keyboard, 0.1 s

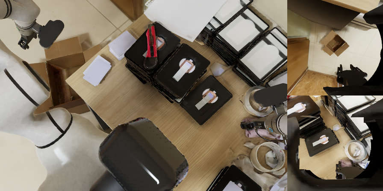R 348 983 226, -8 97 25, 96 1 28, 49. L -408 1012 533, -26 95 16, -50 0 -86, 41. Camera 1011, 0 95 31, 100 0 0

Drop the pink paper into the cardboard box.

R> a6 r10 s4 x42 L> d8 r5 s7 k1 z6
